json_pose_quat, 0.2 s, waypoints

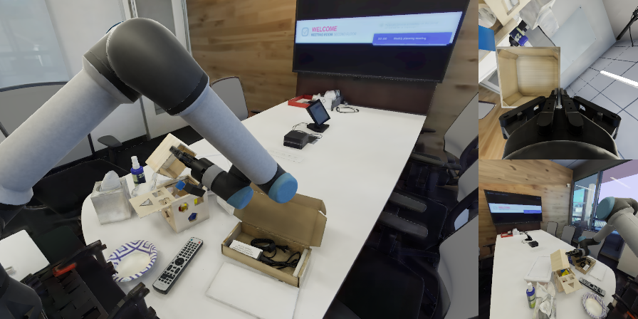R 538 154 297, -4 96 28, -72 -22 66, 5. Camera 84 -487 650, 69 56 -46, 62 -78 -2
{"arm": {"position": [0.538, 0.154, 0.297], "rotation": [0.300, -0.247, 0.548, 0.741], "gripper": 0.005}}

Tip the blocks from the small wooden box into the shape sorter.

{"arm": {"position": [0.537, 0.152, 0.297], "rotation": [0.301, -0.243, 0.542, 0.746], "gripper": 0.000}}
